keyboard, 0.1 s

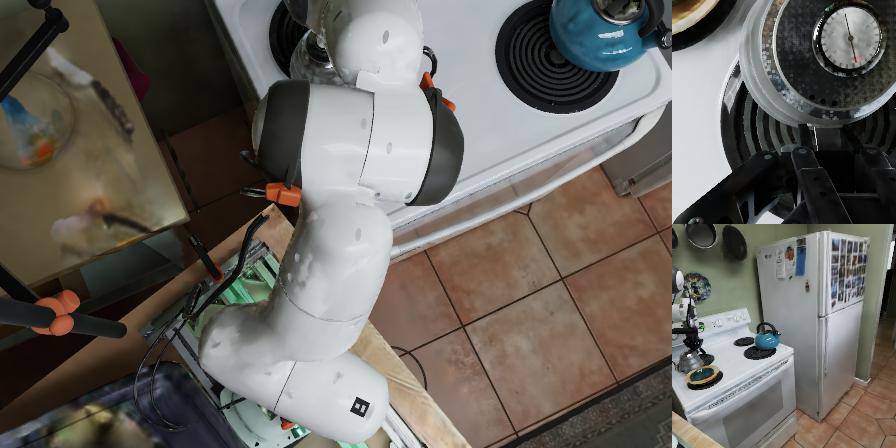R 10 1139 597, -8 99 -15, -88 0 48, 25. Camera 1229, 0 98 19, 100 0 0

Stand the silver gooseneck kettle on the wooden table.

> a2 r9 s2 x25
